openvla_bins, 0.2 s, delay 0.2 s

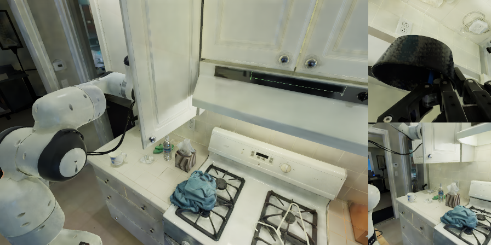R -151 -141 1009, 15 31 94, -99 11 12, 9. Camera 956, 0 -84 -54

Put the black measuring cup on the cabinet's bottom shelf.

141 120 142 128 131 130 1
